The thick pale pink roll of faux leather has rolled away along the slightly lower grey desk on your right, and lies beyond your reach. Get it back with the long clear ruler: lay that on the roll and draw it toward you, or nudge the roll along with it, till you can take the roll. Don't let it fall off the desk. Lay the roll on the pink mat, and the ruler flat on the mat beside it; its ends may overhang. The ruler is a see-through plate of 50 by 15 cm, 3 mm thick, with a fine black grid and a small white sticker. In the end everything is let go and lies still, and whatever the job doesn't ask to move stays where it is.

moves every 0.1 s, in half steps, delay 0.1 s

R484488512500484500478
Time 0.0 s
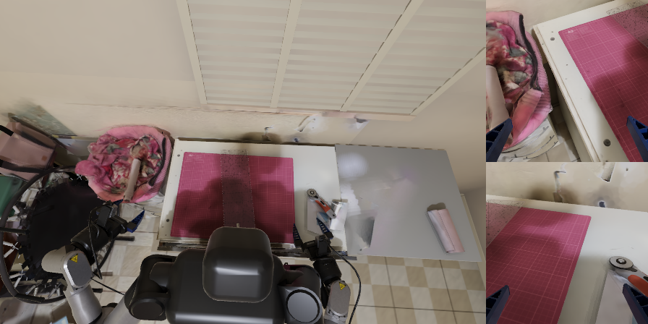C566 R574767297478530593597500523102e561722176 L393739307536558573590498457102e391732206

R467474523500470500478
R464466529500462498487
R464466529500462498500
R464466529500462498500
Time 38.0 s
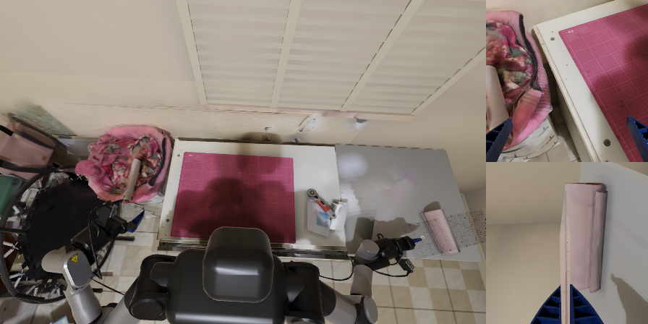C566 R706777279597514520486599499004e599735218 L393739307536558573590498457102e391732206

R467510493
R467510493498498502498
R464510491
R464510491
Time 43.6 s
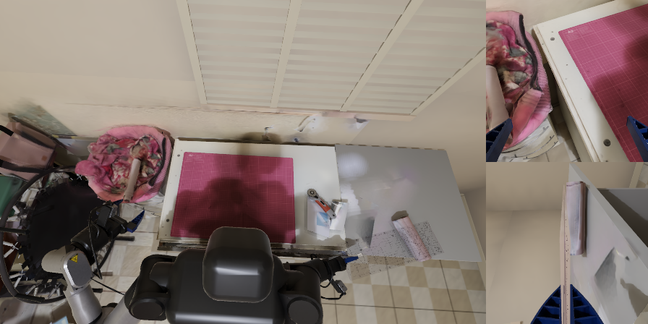C566 R628773260596513524487599496004e557735182 L393739307536558573590498457102e391732206

R468506490
R470506490
R473506492
R475506492
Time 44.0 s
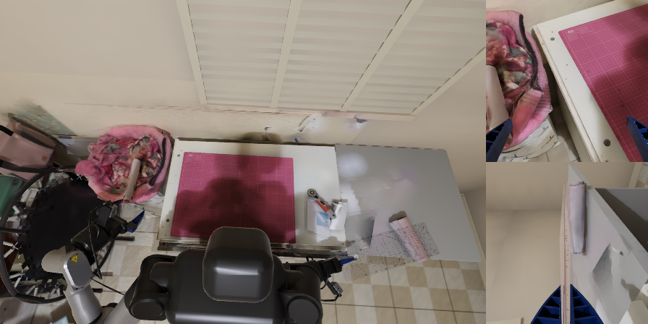C566 R623773259596513524487599496004e554734181 L393739307536558573590498457102e391732206

R477506491498498502497
R479508493
R486478498
R492448501
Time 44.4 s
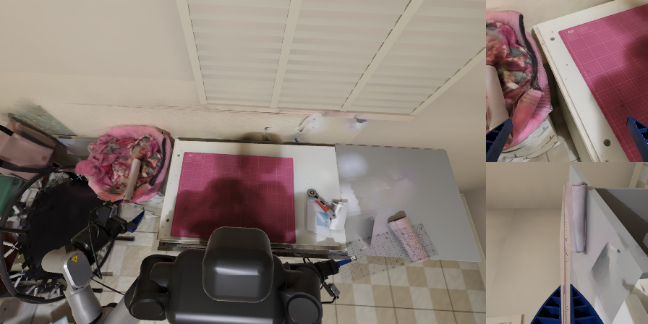C566 R620772258596513525488599495004e552732180 L393739307536558573590498457102e391732206

R496460501
R498486498
hold
hold
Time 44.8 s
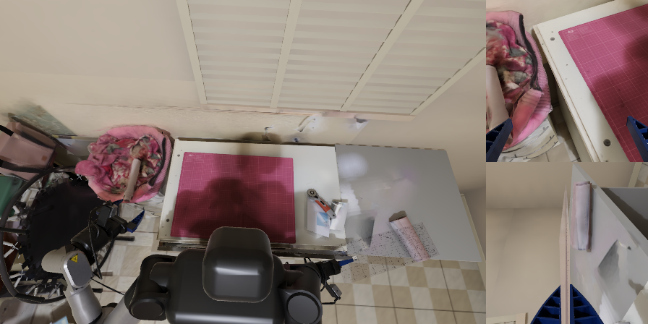C566 R619766258596514525487599495004e552729178 L393739307536558573590498457102e391732206

hold
hold
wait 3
R492492501505490493497
R484486500510478486497
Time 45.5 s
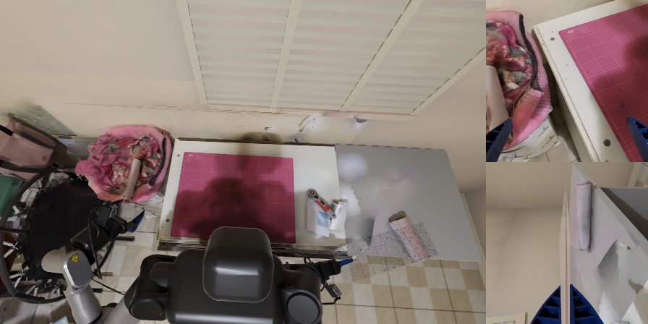C566 R619765258596513526487599497004e552728178 L393739307536558573590498457102e391732206

R479490497508472483497
R479494497506472483497
R479492497508472483497
R479490497508472483497e505476489
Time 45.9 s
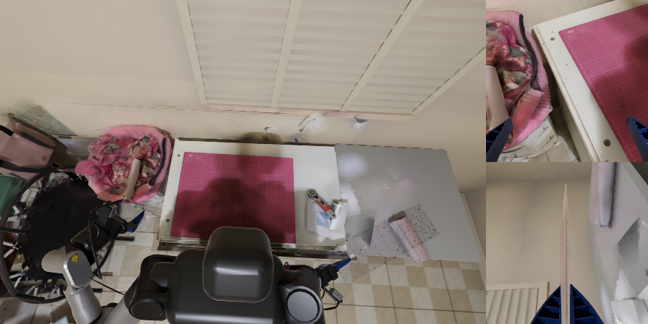C566 R615762258590499545499600505004e557722174 L393739307536558573590498457102e391732206

R489498495503484490497e491488493
R503504492
R503502495
hold
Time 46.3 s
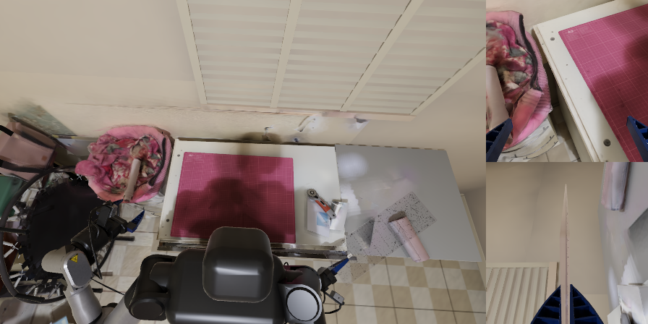C566 R612761258584492553504600507004e557720173 L393739307536558573590498457102e391732206

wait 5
R495500505500496498497e502498500
R477500520500486498497e504498499
R449500540499472496497e506498499
R421506552499460496497e508496499
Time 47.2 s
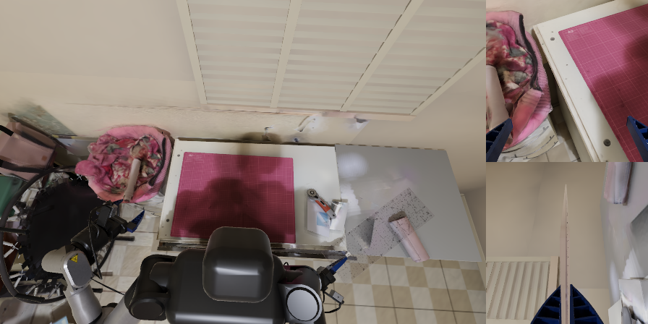C566 R609761261581491558506600508004e557720173 L393739307536558573590498457102e391732206

R395516555497452496497e508498501
R372524555496446499497e510498501
R357532547494442501497e510496501
R347538532492440501497e510496501
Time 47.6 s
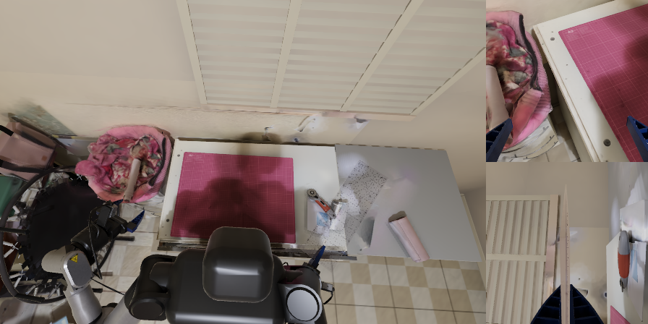C566 R586763272555489583506599509004e559719173 L393739307536558573590498457102e391732206

R344542514490442503497e510496501
R355540501488448504497e510496501
R375536490488456504497e510496501
R405528485491466505497e508496501
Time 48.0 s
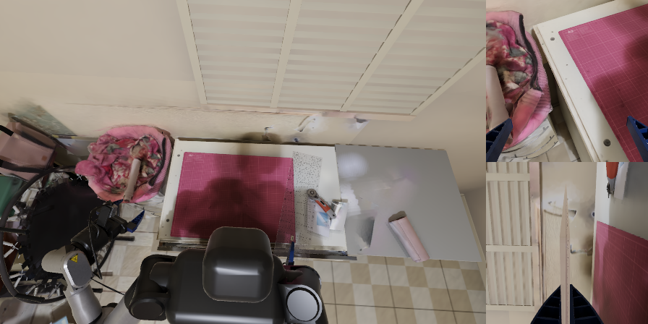C566 R556771275518496598502600504004e560718173 L393739307536558573590498457102e391732206

R442520488494480503497e504498499
R477508493498492502497e502500500
R494502499
hold
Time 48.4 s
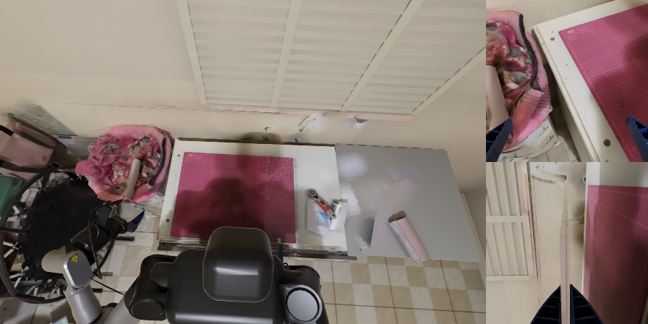C566 R545774273506499600500600501004e561718173 L393739307536558573590498457102e391732206

hold
hold
R498510498
R498522498
R498530500
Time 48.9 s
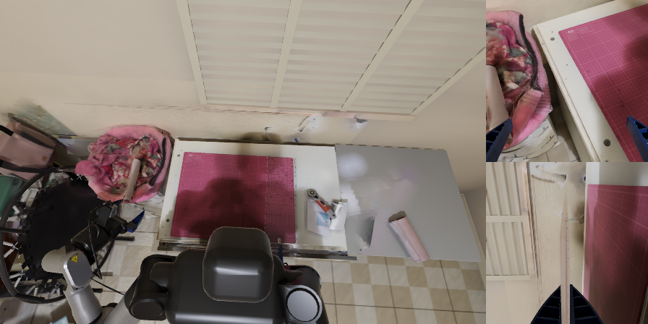C566 R545775273505499600500600501004e561719174 L393739307536558573590498457102e391732206

R498530502
R498528500500498500497
R498526500
R498520500
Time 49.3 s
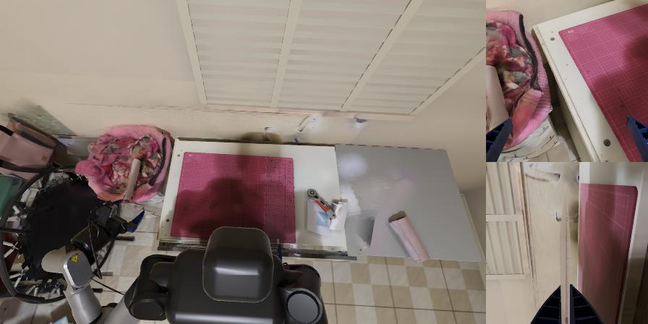C566 R545781273505499600500600501004e561724176 L393739307536558573590498457102e391732206

R498518502
R498518502
R500518500
R500516500
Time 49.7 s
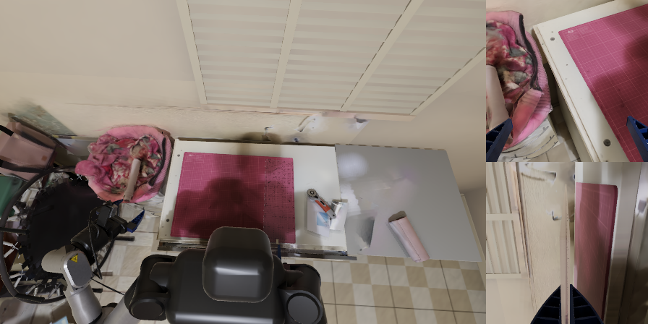C566 R545785273504499600500600501004e560727178 L393739307536558573590498457102e391732206

R498514500
R498512502500498500497
R498512500
R500510500
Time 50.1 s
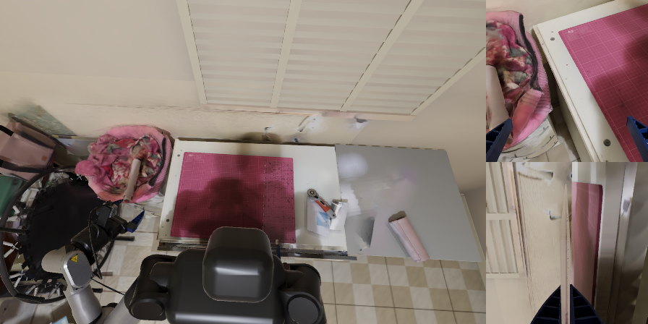C566 R545788273504499600500600501004e560729179 L393739307536558573590498457102e391732206

R500510500
R500508502
R500508502
R500508500
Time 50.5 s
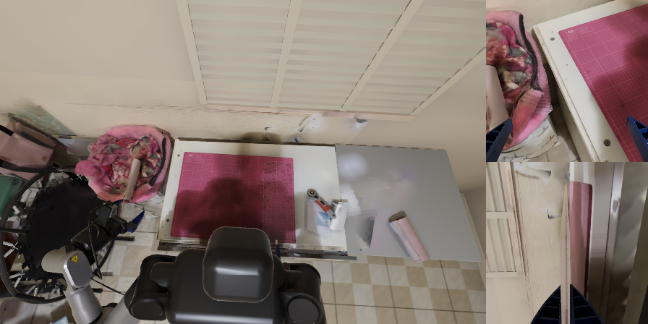C566 R545790273503500600500600500004e560731180 L393739307536558573590498457102e391732206

R500508500
R500508500
R500506502
R500506502
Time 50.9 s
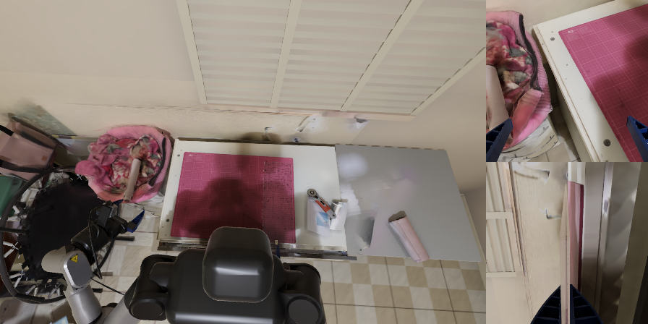C566 R545792273503500600500600500004e560732181 L393739307536558573590498457102e391732206

R500506500
R500506500
R500506500
R500506502
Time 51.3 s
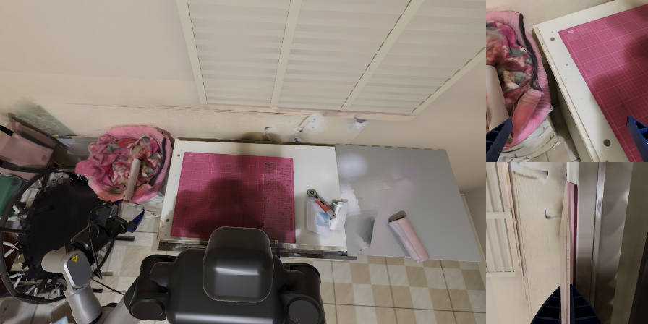C566 R545793273503499600500600501004e560733181 L393739307536558573590498457102e391732206

R500506500
hold
hold
hold
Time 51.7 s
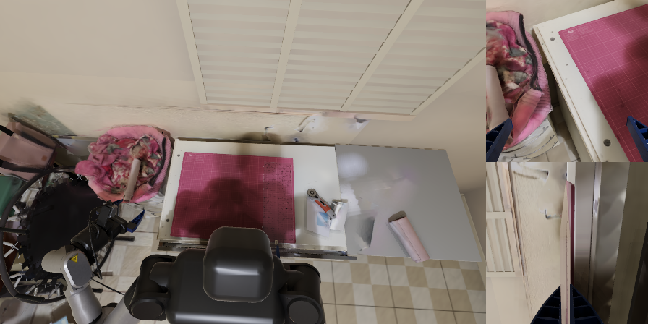C566 R545793273503499600500600501004e559734182 L393739307536558573590498457102e391732206

hold
R500502502498498500521
R502504502498498500521
R502502488500500500524
R501502476500500500511
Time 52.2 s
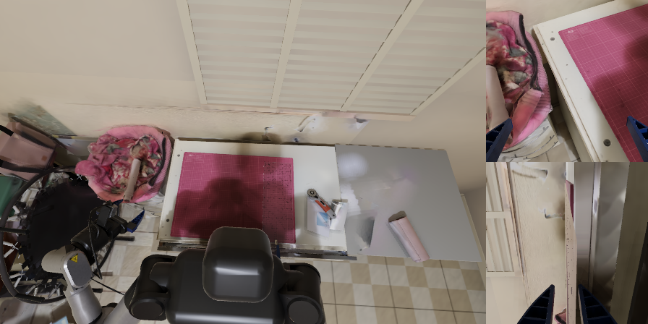C566 R545793273503499600500600501024e560733182 L393739307536558573590498457102e391732206

R497504468498500500506
R495504468
R497506466
R497506466
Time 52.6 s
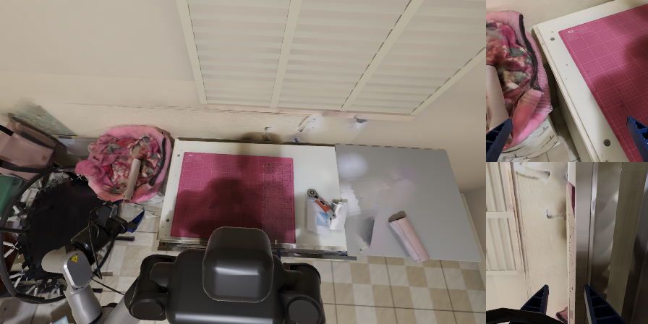C566 R545793268503498600500600502032e559733181 L393739307536558573590498457102e391732206

R496506470
R496502472498498500528
R498498470498500502528
R497496468496500501517
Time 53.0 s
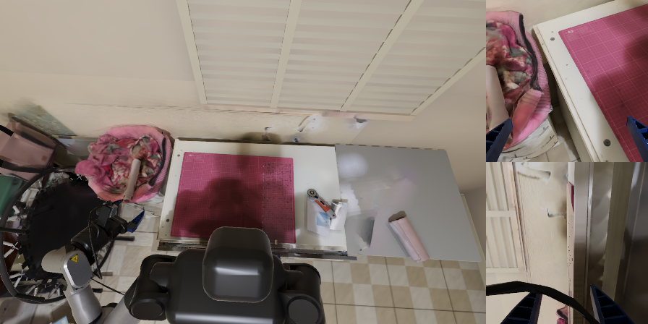C566 R545793263503498600499600502050e559732180 L393739307536558573590498457102e391732206

R497496468
R497496468
R497496468
R497498466
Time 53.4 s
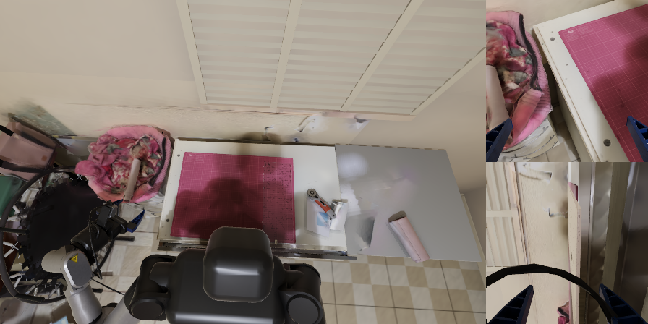C566 R545791257504499600499600501059e558729179 L393739307536558573590498457102e391732206

R499496466
R498454472498498500526
R499412476498498500526
R531406508496498484528e520394459
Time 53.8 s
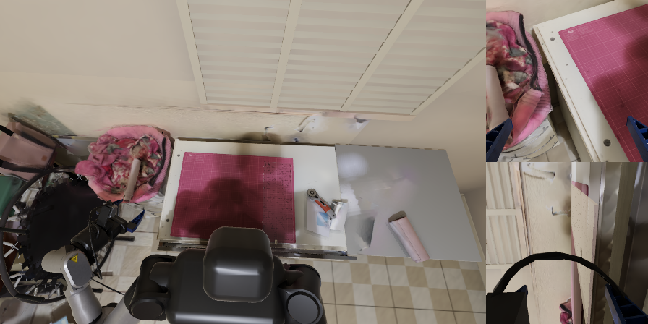C566 R544785252503499600500600501076e560723176 L393739307536558573590498457102e391732206

R563426542492496469515e529400474
R583428559492496461508
R579428559493494463500
R577430560491494463500
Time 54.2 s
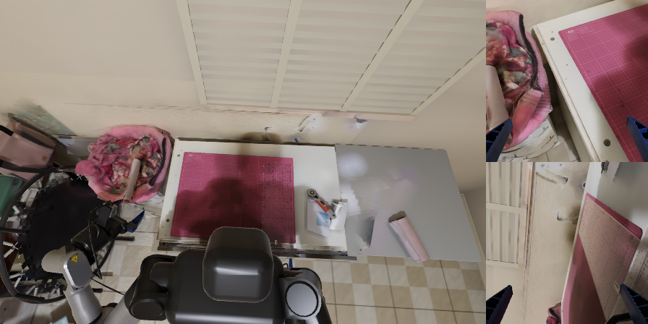C566 R556769260501504600520598496097e566704171 L393739307536558573590498457102e391732206

R577430560490494461500
R575430560492494461500
R575432560492494461500
R573432560490492461500
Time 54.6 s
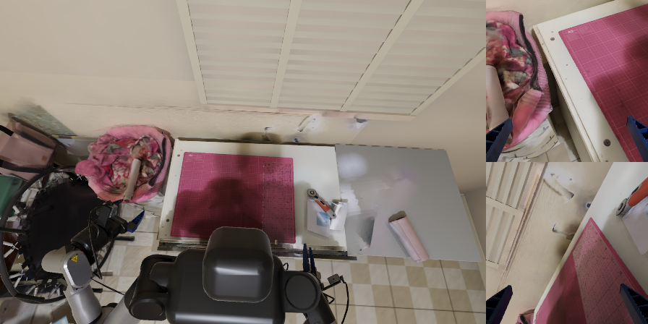C566 R572756272499510600546588492097e573689172 L393739307536558573590498457102e391732206

R573430560490492461500
R573430560490492461500
R573432560492492461500
R572434562492492461500
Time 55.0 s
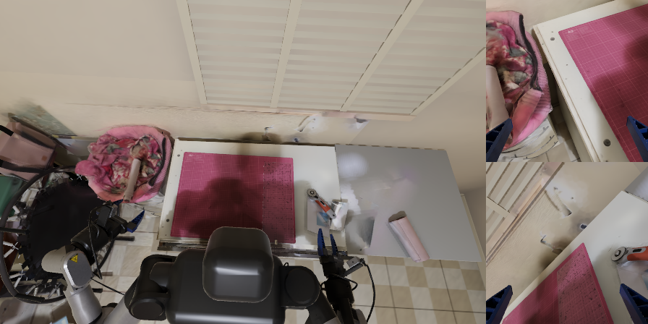C566 R588742285499516599568572489097e577677175 L393739307536558573590498457102e391732206

R574434562490494461500
R574432562490494459500
R574432562490492459500
R544460538495496477500
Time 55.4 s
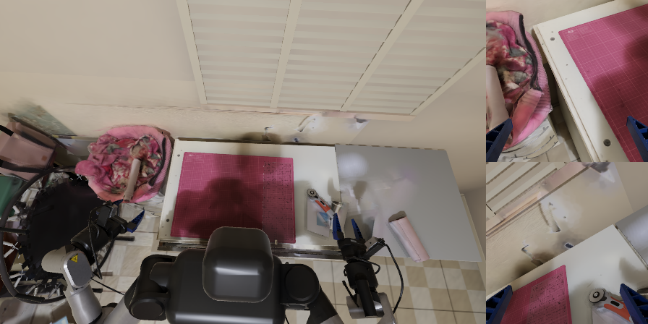C566 R604729297500522597586550488097e581671179 L393739307536558573590498457102e391732206

R514488512499498492500
hold
R500504500
R500506500
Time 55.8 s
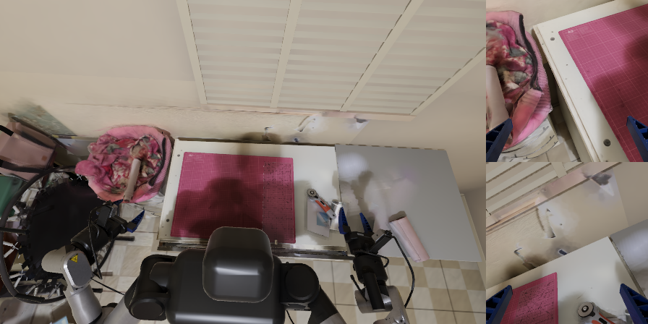C566 R607725300500523597589544489097e583668182 L393739307536558573590498457102e391732206

R500506500
hold
hold
hold
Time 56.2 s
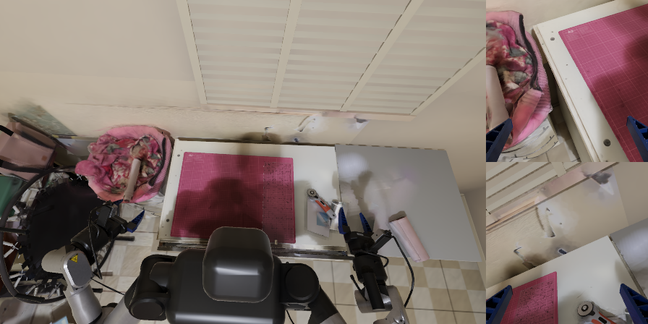C566 R607726300500524597589544489097e583669182 L393739307536558573590498457102e391732206

R510504499498504502500e502502500
R536516499497512508500e510510503
R573534500494522517500e521524505
R607554497491532523500e534538509
R633568495490542530500e540548514
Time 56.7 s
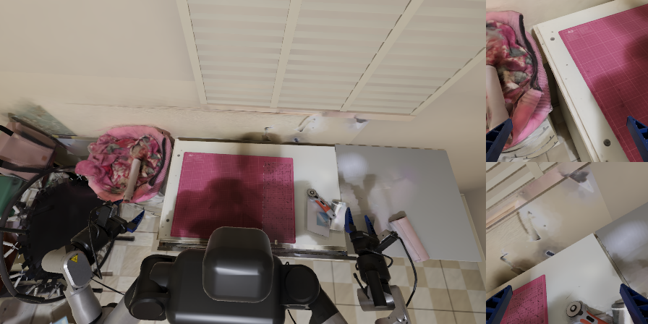C566 R618731300509528596583550477097e586672183 L393739307536558573590498457102e391732206

R648582491489548538500e548554521
R658594486490554544500e553560531
R663604479488560546500e556562540
R656608476489564548500e556560551
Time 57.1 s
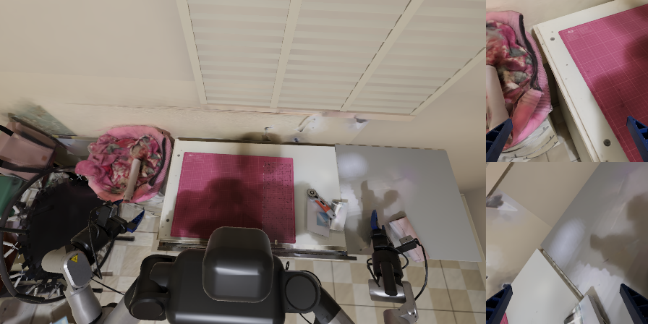C566 R649749296533542584551567446097e596682188 L393739307536558573590498457102e391732206

R646602473491566548500e555556559
R631594471493570548500e550552566
R619578471496570545500e547544572
R603558473498570541500e541532577
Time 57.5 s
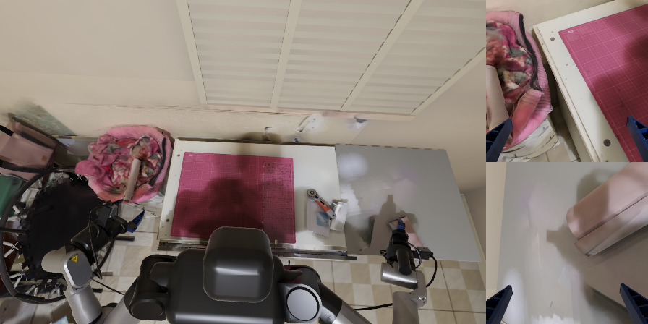C566 R678770289551563559493571430097e606693200 L393739307536558573590498457102e391732206

R589540471499570536500e535522578
R572520478503566532500e531514574
R556504480504562530500e524506569
R544492484506556525500e519500562
